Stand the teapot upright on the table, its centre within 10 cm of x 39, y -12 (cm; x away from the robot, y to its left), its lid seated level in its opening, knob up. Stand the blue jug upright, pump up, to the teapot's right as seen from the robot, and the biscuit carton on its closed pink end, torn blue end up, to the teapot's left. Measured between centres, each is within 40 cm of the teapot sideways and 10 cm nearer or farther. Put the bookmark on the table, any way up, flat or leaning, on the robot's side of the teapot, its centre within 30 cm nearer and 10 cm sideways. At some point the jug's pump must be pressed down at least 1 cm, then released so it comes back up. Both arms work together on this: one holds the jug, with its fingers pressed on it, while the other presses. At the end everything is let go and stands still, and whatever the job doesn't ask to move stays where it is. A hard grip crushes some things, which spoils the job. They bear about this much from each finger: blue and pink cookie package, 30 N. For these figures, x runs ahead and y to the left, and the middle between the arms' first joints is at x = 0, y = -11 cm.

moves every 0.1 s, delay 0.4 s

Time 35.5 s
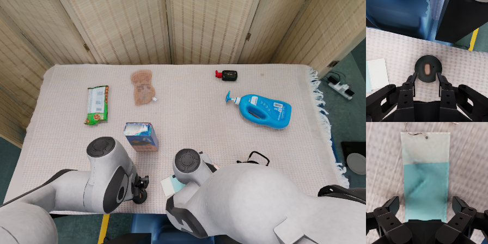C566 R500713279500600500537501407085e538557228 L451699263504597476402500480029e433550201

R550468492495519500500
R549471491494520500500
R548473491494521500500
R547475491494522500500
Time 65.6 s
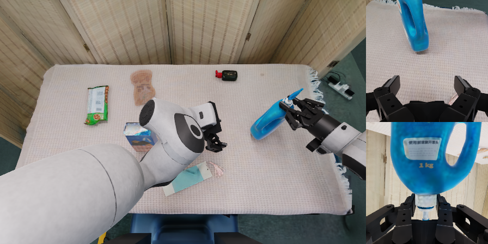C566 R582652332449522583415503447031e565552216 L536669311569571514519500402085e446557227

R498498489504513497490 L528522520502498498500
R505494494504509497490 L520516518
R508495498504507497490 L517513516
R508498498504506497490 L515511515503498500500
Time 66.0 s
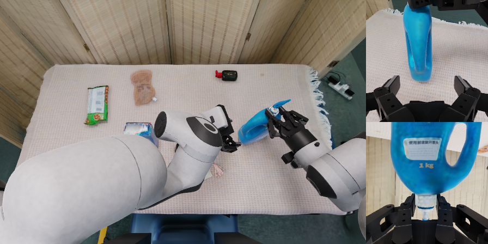C566 R572655326466521592406502465031e552550208 L547673313573566518525498403085e450561235

R507499498503506497490 L513509513503498500500
R506501498503505497490 L512508511
R507503498503505497490 L512508511
R507505498503505498490 L511508511
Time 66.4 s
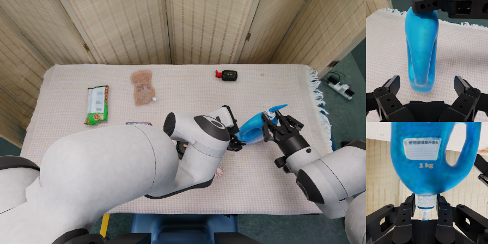C566 R571656325470520593405503469031e550550207 L552678315574565518526497403085e452565241

R507504499503505498490 L510508512
R508504498502504498490 L510509512
R508504498502504498490 L508507511
R508504498501504498490 L506505511
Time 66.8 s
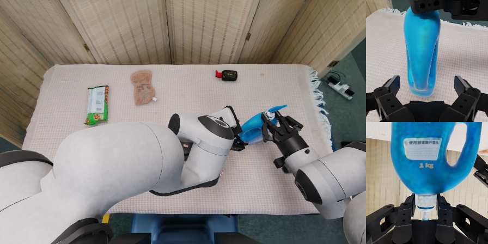C566 R571657325471519594405504469031e550550207 L554680316574565519526498404085e454568243

R508504498501504498490 L504504510
R508504498501504498490 L503502510
R507504498501504498490 L502502509
R506505497501503498490 L502502509
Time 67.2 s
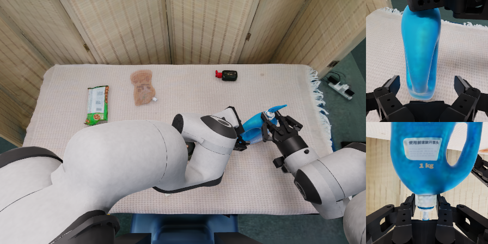C566 R571657325471519594405504470031e551550207 L556681316574565519526498404085e455569245

R505504498500502498490 L502502507
R504504498 L502502505
R504504498 L501501503
R504504498
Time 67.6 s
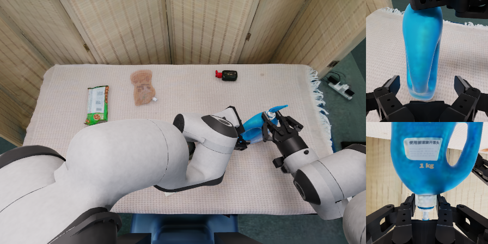C566 R572657325473517595404504472031e551550207 L557682318574565520527499404085e455570246

R504504498
R504504498
R504504498
R504504498
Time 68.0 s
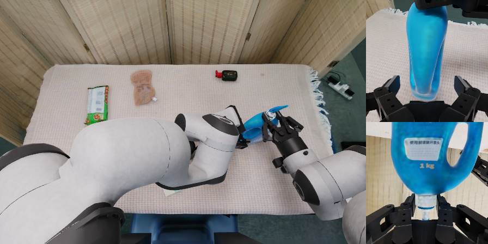C566 R572657325474517595404505473031e551550207 L557682319573565521527500404085e456571247

R504504498
R504504498
R504504498
R504504498
R504504498
R504504498
R504504498
R504504498
R503504498
R503504498
R502504498
R502504498
R502504498499500499518 L498499501500501500460
R502504498499500499518 L497499504500501500460
R502504498499500499518 L496500506499501500460
R501503498499500500511 L495501508499501501460
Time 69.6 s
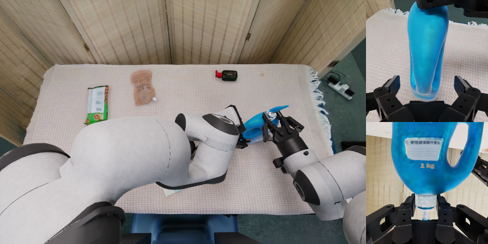C566 R572657325474517595404505473031e551550207 L557682319574564521527500404085e456571247

R501501487 L495501507499501500460
R503500474 L496501505499500500460
R507491467498499502500 L498501503499501500460
R509482462497499502500 L498501503499501500467
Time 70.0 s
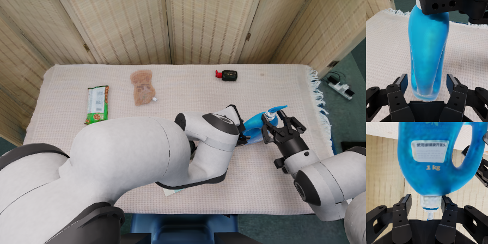C566 R574657325475517595404507474049e551550207 L557682320573565521527500404052e456571247

R510469472495499503500 L497502504499500500474
R510456485494500504500 L497502504499500500474
R505453496495499504500 L497502503499501500474
R499451506495498504500 L498502502
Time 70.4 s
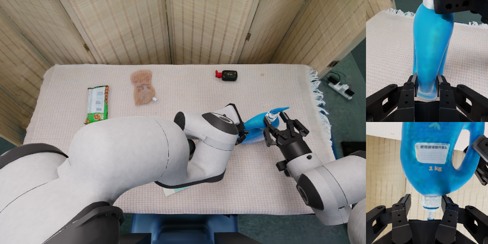C566 R576657320475518595404507474049e549550204 L556682320573565521527501404026e455571247

R497454511495497504500 L499501502
R494465511495497504500
R490475515495497503500
R487484518495498503500
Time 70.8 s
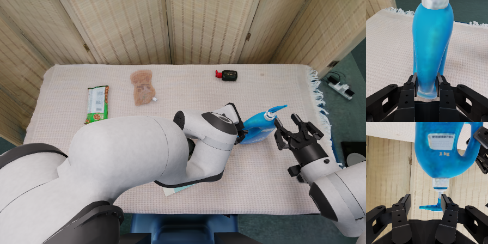C566 R581647318477520595403505475049e542551196 L556682321573565520527499404026e455571247

R486490515495497503500
R485494517496497503500
R485496517496497503500
R486498517496498503500
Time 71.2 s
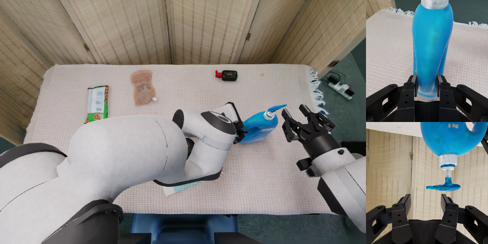C566 R583639321477521595403503475049e538552192 L556682321573565520527499404026e455571247

R486499517497498503500
R486498517497498503500
R486498517497499503500
R486497517498499503500
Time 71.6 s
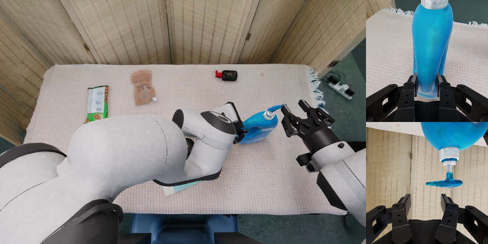C566 R582638324476522594403503474049e539552193 L556682321573565520527499404026e455571247

R486497517498499503500e508498505
R487497515498499502500
R488497512
R490496509
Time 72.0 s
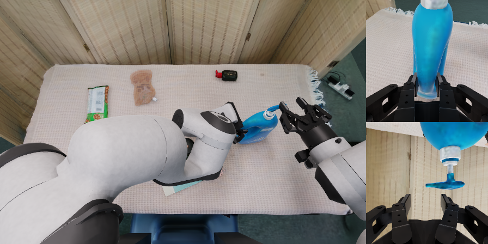C566 R581639327475523594403502474049e541551195 L555682321573565520527499404026e455571247

R492495507
R492495506
R493495506
R495496504
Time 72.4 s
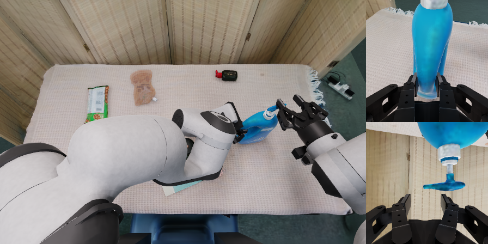C566 R579639329475524594404501474049e542551196 L555682321573565520527499404026e455571247

R497498502
hold
hold
hold
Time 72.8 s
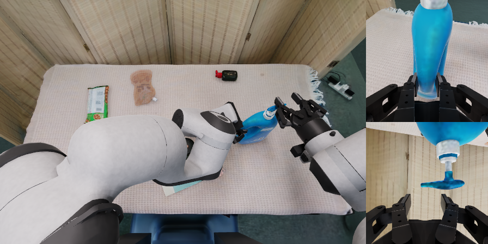C566 R578638330474524594404502473049e542551196 L555682321573565520527499404026e455571247

hold
hold
hold
hold
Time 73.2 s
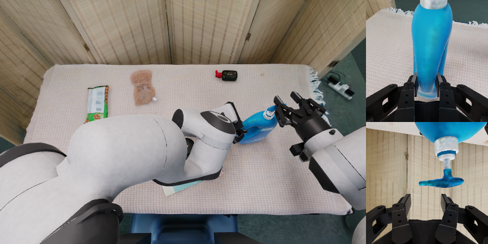C566 R578638331474524593404500473049e542551196 L555682321573565520527500404026e455571247

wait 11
R500507498
R500514497
R499520496
R500522496
R500517498
R500514499
R500514498503499499500
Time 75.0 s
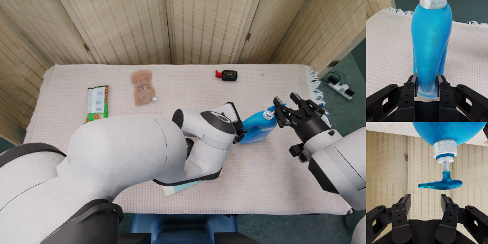C566 R577640330474526593404499473049e543551197 L555682321573565520526500404026e455571247

R500514497503499499500
R499517497
R499519496
R499519496
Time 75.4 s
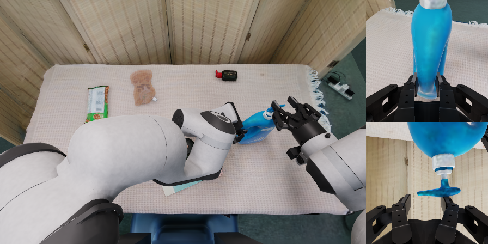C566 R577644329474526593404499474049e545550199 L555682321573565520526500404026e455571247

R499521495
R499522494
R499522494
R499521494
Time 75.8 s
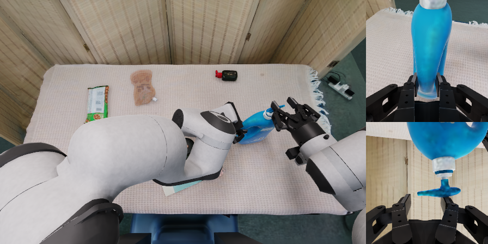C566 R577645330474524593404498474049e546550200 L555682321573565520526500404026e455571247

R499520494
R499520494
R499520494
R499520494
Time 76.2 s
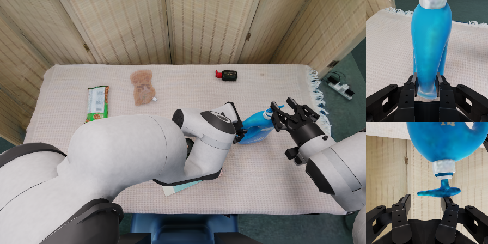C566 R577645330474523594404498473049e546550201 L555682321573565520526500404026e455571247

R499520494
R499520494
R499510494
R499500494
R499489493
R499480493
R499476493
R499475493
R498479494
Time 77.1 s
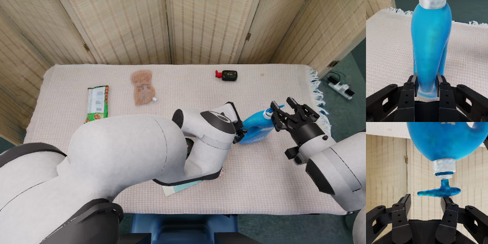C566 R577644330474522594404499473049e545550200 L555682321573565520527499404026e455571247

R497485496
R497491496
R496496497
R496498497
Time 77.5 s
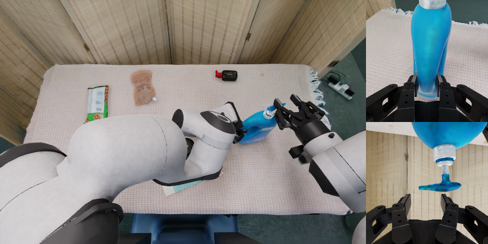C566 R578638329474524594404500473049e542551196 L555682321574565520527499404026e455571247

R496498497
R497497497
R498497497
R500498497
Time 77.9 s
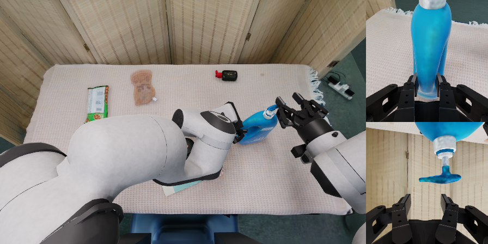C566 R578637329474524594404500474049e541551194 L555682321574565520527499404026e455571247

R500499498
R501500498
hold
hold
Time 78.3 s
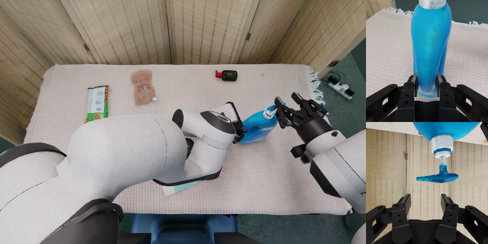C566 R577636329474524593404500473049e540551193 L555682321574565520527499404026e455571247

hold
hold
hold
R502490494 L501500499500500500540
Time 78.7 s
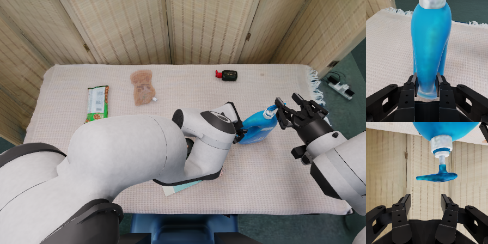C566 R577636328474524593404500473049e540552193 L555682321574565520527499404026e455571247

R504480487 L501500499500500500540
R505471481 L501500499500500500540
R505466477 L500498501501499500540
R503467476 L488487501501499500540
R501470477 L477478501502499500531
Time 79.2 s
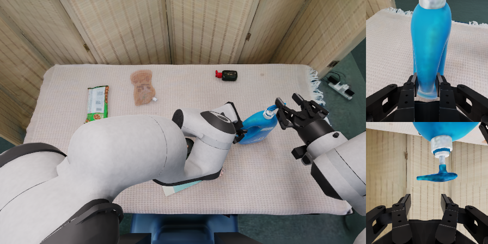C566 R578634327473525593404500472049e538552190 L556683320574565519526499403040e455571248

R500475480 L466469499502499502522
R500480482 L458462495501500502513
R500484485 L454459490499500505500
R500486487 L452459487498501507500
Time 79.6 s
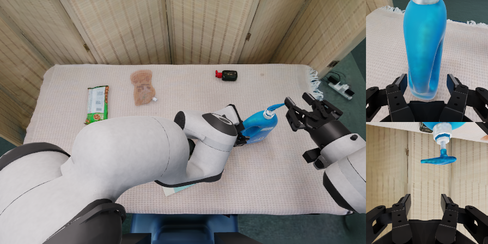C566 R580626322473524593404500473049e533555183 L556683320573565519526499404072e455570246

R499491492 L451461485497501510500
R498495495e500503490 L450463484496501513500
R498499497e502501494 L448465484496500516500
R498501498 L447467484495499518500
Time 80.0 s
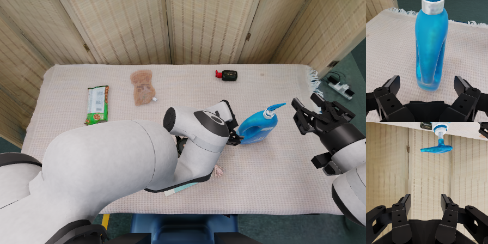C566 R581620317474524593404500473049e529558177 L547674320571567520527500404085e451564239

L446467484495499519500
L446468484494499520500
L446468485495498520500
L446469486495498520500
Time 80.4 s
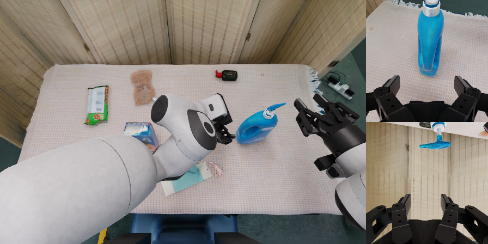C566 R580618316473524593404500473049e528559174 L536665317562577517526500403085e446557227

L446469487495497521500
L445470488495497521500
L446470489496497521500
L448469491496497520500
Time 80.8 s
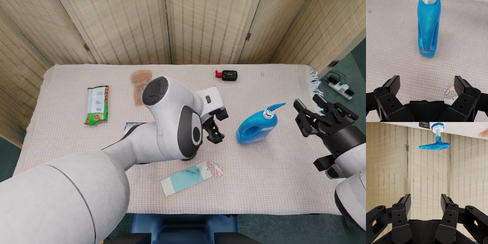C566 R580619316473524593404500473049e529559174 L524657313548587511524499403085e442553216

L452469494497498519500
L455471496497498518500
L460474498498497516500
L464477499498497515500
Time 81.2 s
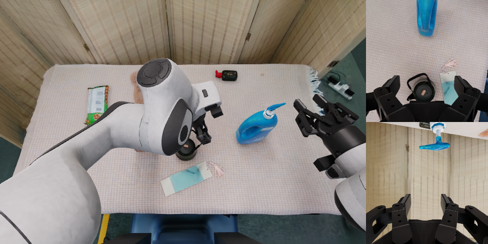C566 R580619316474524593404500473049e529559174 L512650309530595506525498403085e440551207

L472483501499497511500
Re505499498 L474485501500497510500
Re506499497 L475486501500497509500
L477487501500498508500
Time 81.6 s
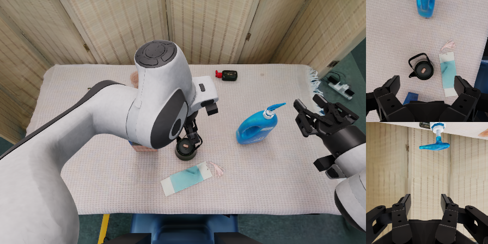C566 R580619316474524593404500473049e529559174 L503643307516599502525498403085e439550203

L478486502500498508500
L478486502500497508500
L478487503501497508500
L479487503501497508500
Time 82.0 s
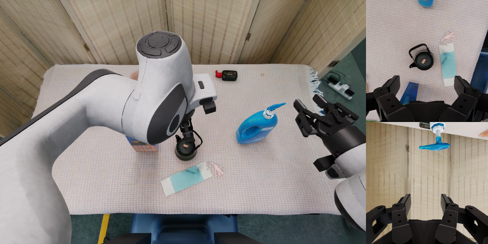C566 R580619316474524593404500473049e529559173 L499641306510599500525498403085e439550202

L479487502501497508500
L480487502501497507500
L482489503501497506500
L484490503501498505500
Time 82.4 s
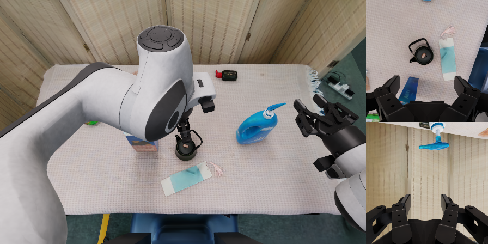C566 R580618316474524593404500473049e530559173 L496640305506600499525498403085e439550202

L485492503501498504500
L486492504502498504500
L486493504502498504500
L486493504502498504500
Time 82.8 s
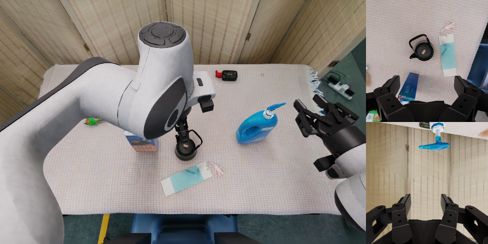C566 R580618316474524593404500473049e530559173 L495638305504600498525497403085e439550201

L489493503501498503500
L493494501501498502500
L496497500
hold
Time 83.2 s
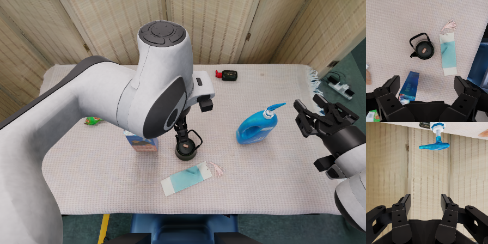C566 R580618316474524593404500473049e530559173 L493638306502600499525498403085e438550201

hold
L500502500
L501502500
L501502500
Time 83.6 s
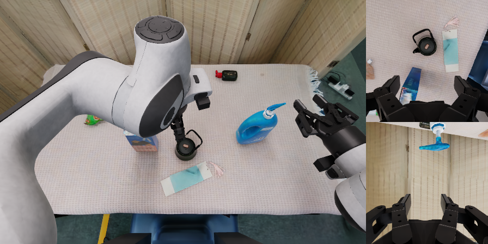C566 R580619316474524593404500473049e530559173 L491636306500600500527500404085e438550200

L501502500
L501502500
L501502500
L501502500
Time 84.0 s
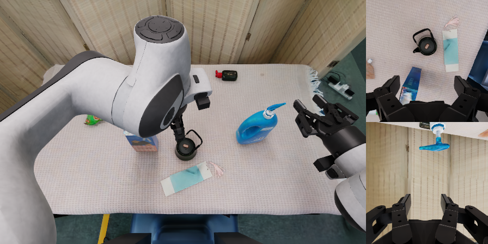C566 R580619316474524593404500473049e530559173 L491636306500600500527500404085e438550200

L501502500
hold
hold
hold
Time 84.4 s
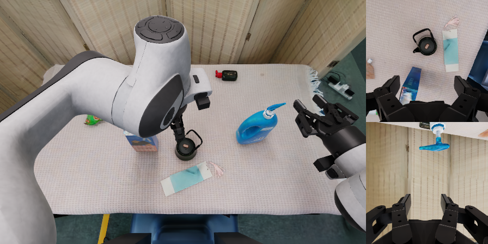C566 R580619316474524593404500473049e530559173 L491636306500600500527500404085e438550200

hold
hold
hold
hold
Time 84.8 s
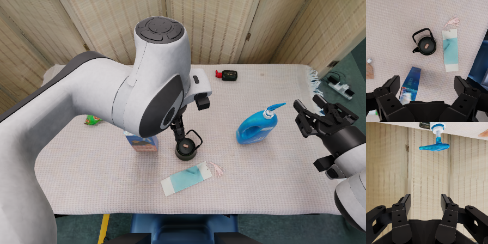C566 R580619316474524593404500473049e530559173 L491636306500600500527500404085e438550200

done
